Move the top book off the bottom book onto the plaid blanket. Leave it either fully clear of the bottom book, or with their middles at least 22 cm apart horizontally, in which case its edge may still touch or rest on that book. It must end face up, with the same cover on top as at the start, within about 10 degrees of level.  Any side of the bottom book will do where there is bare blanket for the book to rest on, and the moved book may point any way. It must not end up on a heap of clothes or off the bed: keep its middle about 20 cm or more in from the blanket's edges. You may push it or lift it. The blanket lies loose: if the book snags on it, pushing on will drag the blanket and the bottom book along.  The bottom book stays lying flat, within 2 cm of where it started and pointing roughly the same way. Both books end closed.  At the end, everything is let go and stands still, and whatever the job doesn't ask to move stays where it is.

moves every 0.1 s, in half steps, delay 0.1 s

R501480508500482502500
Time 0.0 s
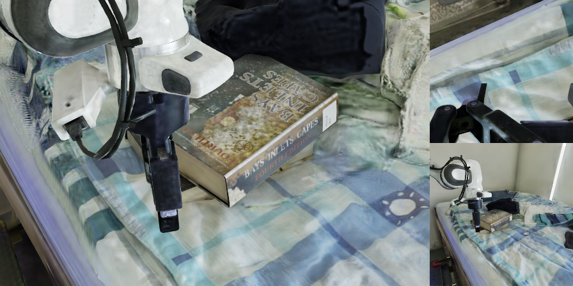C542 R490639375504597475481525595088e387530342

R502462518503462506500
R504436540503434508500
R506414556505416511500
R506410574506404513500
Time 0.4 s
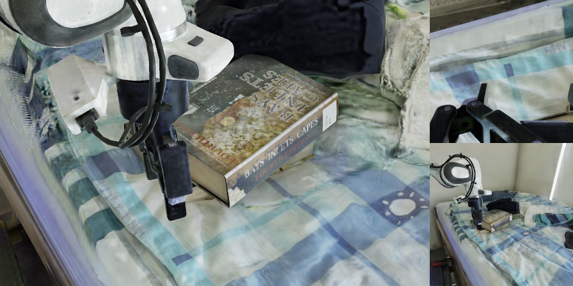C542 R491635379506597477462524589088e386530340

R506414588504398516500
R505432600504396518500
R506446608504396520500
R509464612504396520500
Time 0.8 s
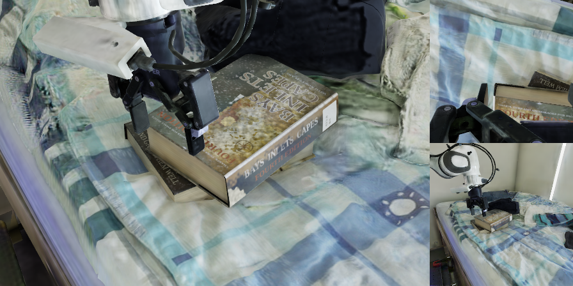C542 R491623394513598484418519554088e388530336

R513474615504396522500
R515486619504394522500
R520492623504394522500
R522502624504394520500
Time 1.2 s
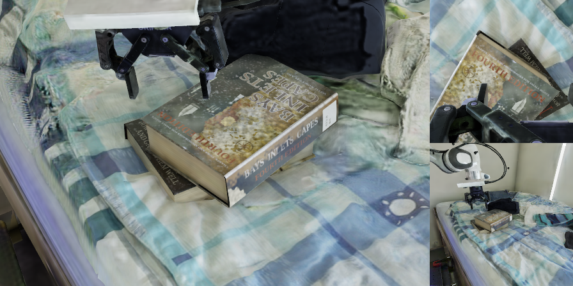C542 R491620410511599492401511504088e396528338

R524508626504394518500
R524518622504398518500
R525526618506402517500
R526530602506414515500
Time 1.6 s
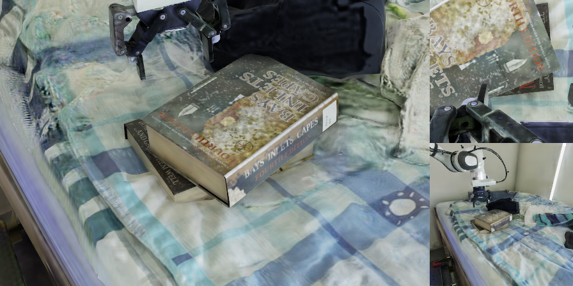C542 R492622424506600496409504459088e406528344

R526534586507426511500
R523522560505452508500
R516508538505472506500
R513496525504486504500
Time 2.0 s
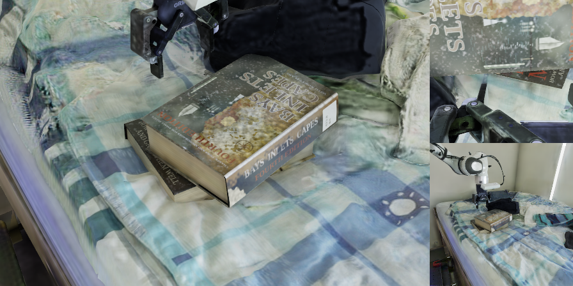C542 R494629434501600497428499430088e414528352

R510488517506492501500
R508488513506496501500
R505488511506496501500
R505492509
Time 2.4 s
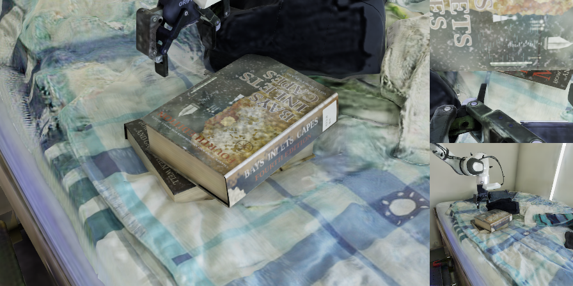C542 R495628436501600499430500428088e415528353

R503496508
R502498504
hold
hold
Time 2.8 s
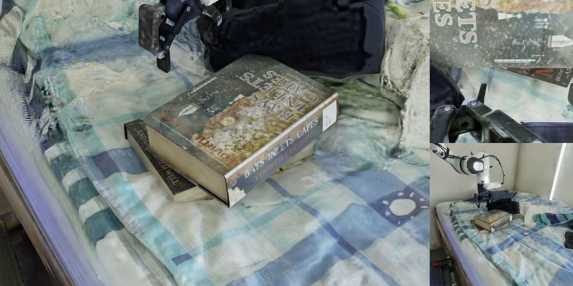C542 R495627436500600500431500428088e415529353

hold
R502524518
R502544534500498500500
R502568534
R501586528498496500500
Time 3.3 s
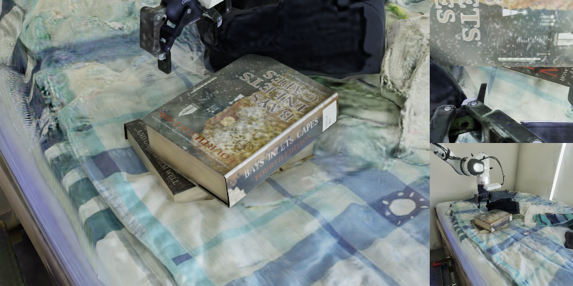C542 R495630439501600501432501427088e416529355

R502588516
R502586504
R505566491
R508546483
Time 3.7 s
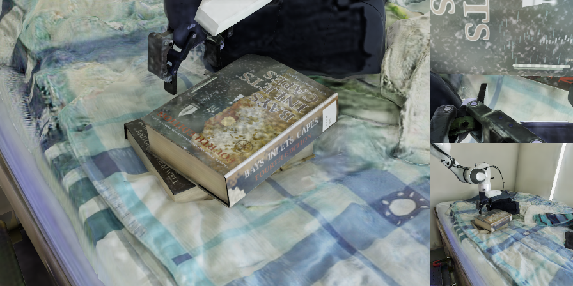C542 R496644442500600499433500426088e421531361

R529524471502510500500
R550510458502520500500
R563508451502526500500
R572510444500530500500
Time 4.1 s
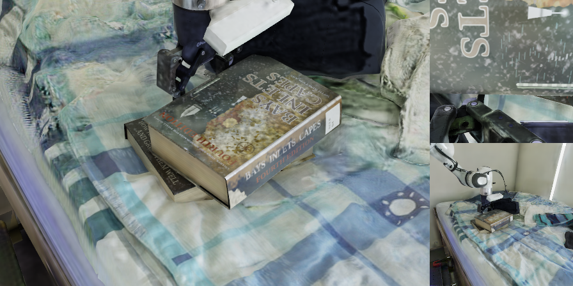C542 R501647438500600501429500430088e424532362

R578514441498534500500
R578516439498534498500
R573520435498530498500
R569520434498526498500
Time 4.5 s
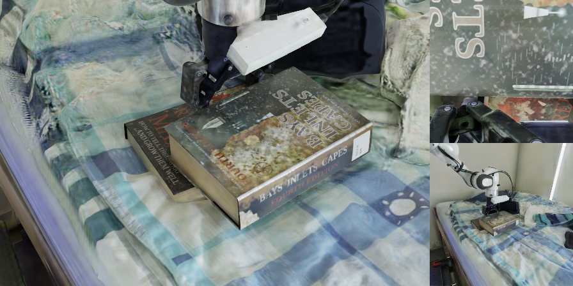C542 R512648430500600501420501441088e427532362

R560518427498520500500
R554520424498514500500
R549524418498508502500
R543528415
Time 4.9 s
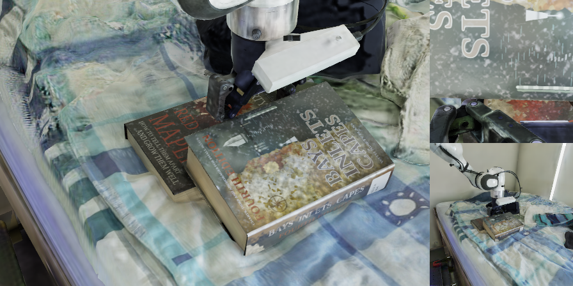C542 R520647422501600501415502447088e429533361

R539530415
R537520421
R531510436
R526512447
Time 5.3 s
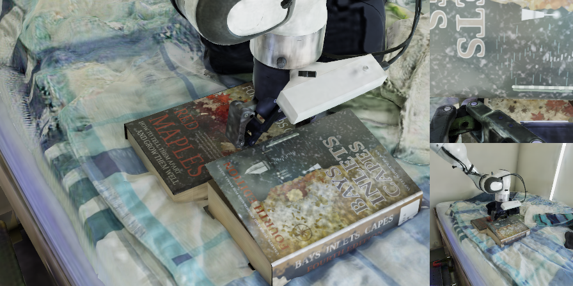C542 R526650411499600501415500448088e431534361

R523518453
R521522457
R520526460
R518524464
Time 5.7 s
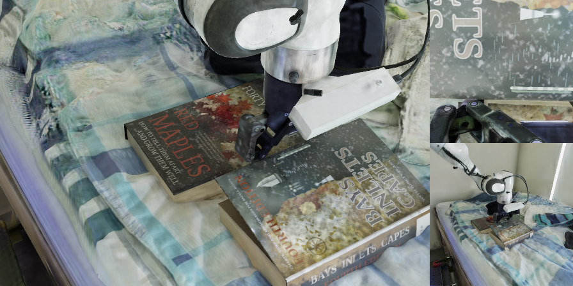C542 R529651408499600501415500447088e433534360

R516522466
R514518466
R514516466
R514516466
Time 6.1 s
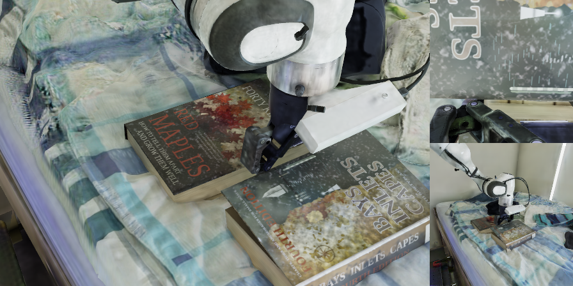C542 R530654405499600500415500447088e434535361

R513512470
R509508475
R505506477
R506504479
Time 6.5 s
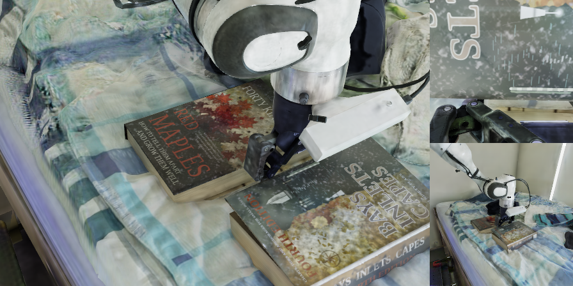C542 R531656404499600500415500447088e435535361

R506502479
R506502479
R504502481
R502502486
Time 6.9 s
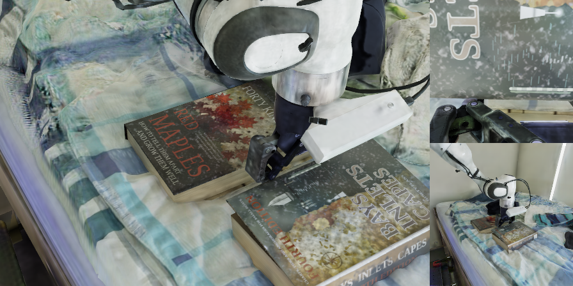C542 R532656403499600501415500447088e435535361

R499502488
R497502492
R496502496
R496500498
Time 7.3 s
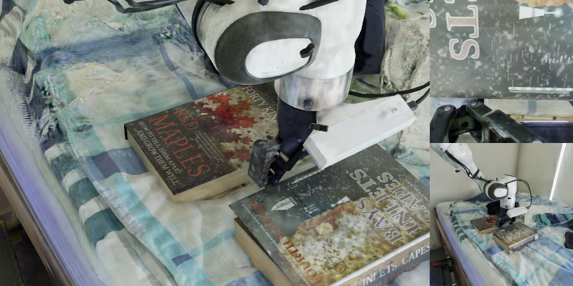C542 R532656401500600501415500448088e436535361

R496500500
R496498500
R496498500
R496496502
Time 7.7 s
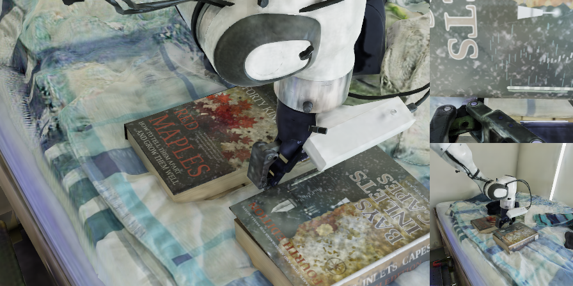C542 R532656401500600501415500448088e436535361

R498496502
R498496502
R498496502
R498496502
R498496502
R498496502
hold
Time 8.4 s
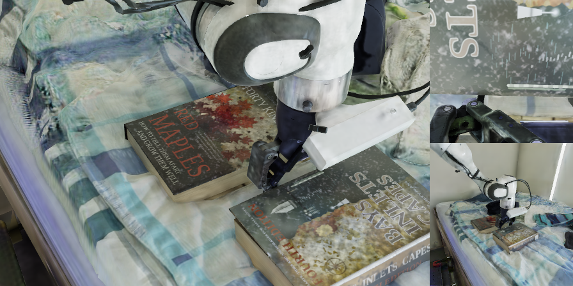C542 R532656401500600500415500447088e435535361

hold
R496502502
R496502502
R491498511
R488492519
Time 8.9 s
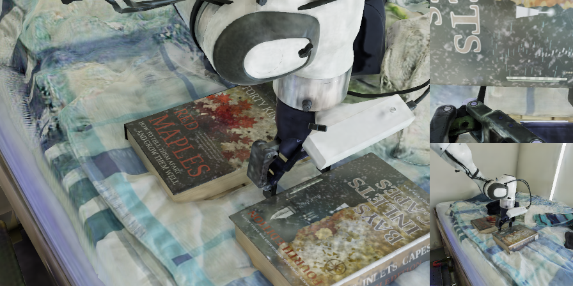C542 R532656401500600500415500447088e435535360

R485466526
R483440526
R484402520
R489372513
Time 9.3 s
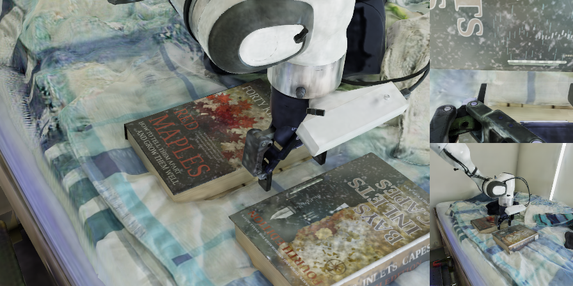C542 R530652404501600501415501447088e433534359

R495360509
R498360504
R498404504
R500448504
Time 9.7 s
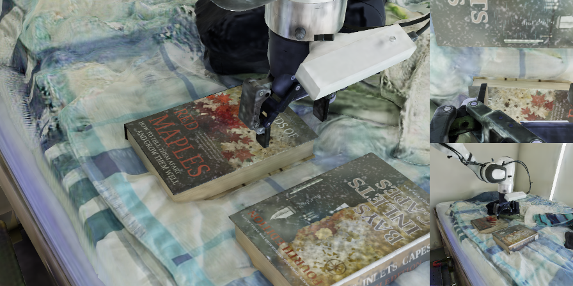C542 R529630405501600501415502448088e426531355

R503484506
R505502506
R505506506
R507504507
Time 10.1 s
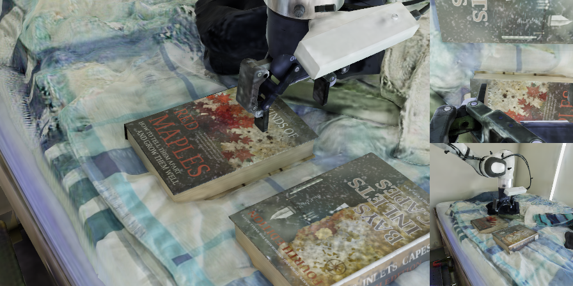C542 R528628405501600501415501448088e424530354

R509502507
R507500505
R504498504
hold
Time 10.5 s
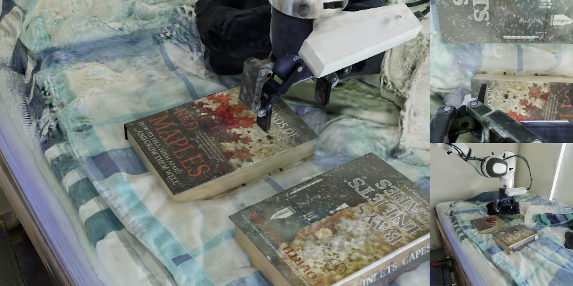C542 R529628406500600500415500448088e426531355

hold
hold
hold
hold
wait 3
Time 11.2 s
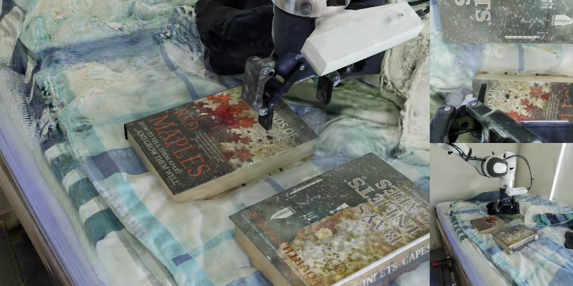C542 R530628406500600500415500448088e426531355

hold
hold
hold
hold
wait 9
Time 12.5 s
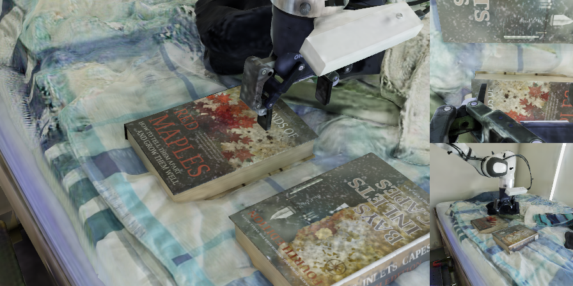C542 R529628406500600500415500448088e426531355

hold
hold
hold
hold
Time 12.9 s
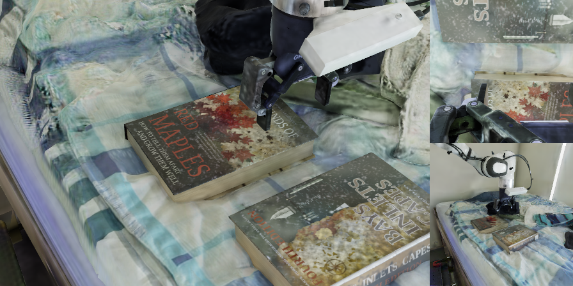C542 R529628406500600500415500448088e426531355

hold
hold
hold
hold
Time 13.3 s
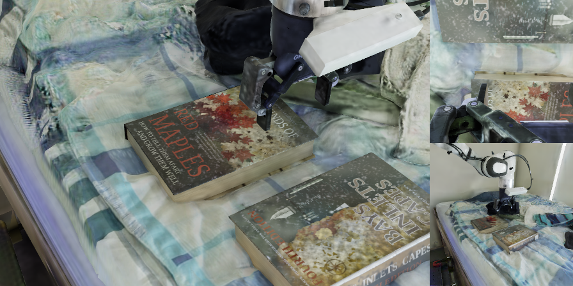C542 R529628406500600500415500448088e426531355

hold
hold
hold
hold
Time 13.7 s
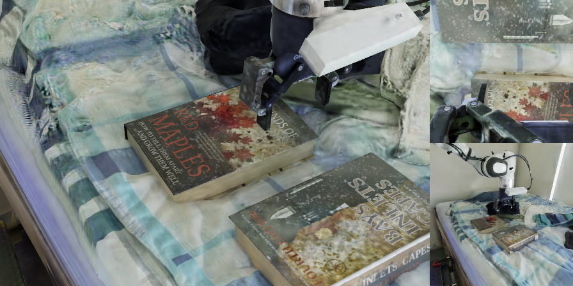C542 R529628406500600500415500448088e426531355

done
